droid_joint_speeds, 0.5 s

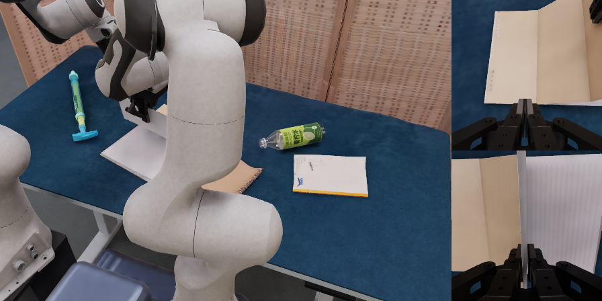R joints 12 17 30 -127 -21 150 114, 439 136 129, 14 7 -99, -97 21 -12, 4. L joints 2 17 8 -119 -38 123 92, 561 248 151, -1 -49 -87, -98 19 -10, 1. Camera -378 -445 884, 68 28 -67, 38 -93 0

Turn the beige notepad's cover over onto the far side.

[0.00, -0.02, 0.00, 0.02, 0.02, -0.04, -0.01, 1.00, 0.26, 0.30, -0.01, 0.67, -0.11, -0.51, 0.08, 1.00]
